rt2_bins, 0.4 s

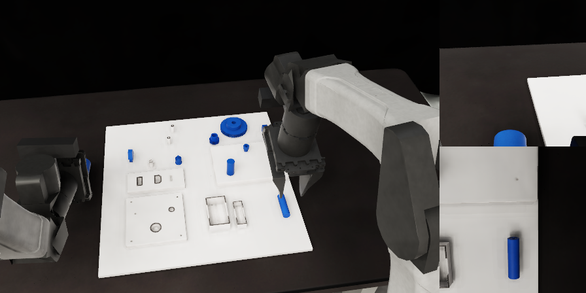R 341 -198 96, 19 -1 -98, -3 -100 0, 35. L 494 196 33, 96 -12 -27, -12 -99 0, 29. Camera -121 10 706, 69 -12 -71, -16 -99 0

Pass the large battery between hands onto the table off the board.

0 128 128 128 128 129 128 127 128 128 123 127 128 128 255
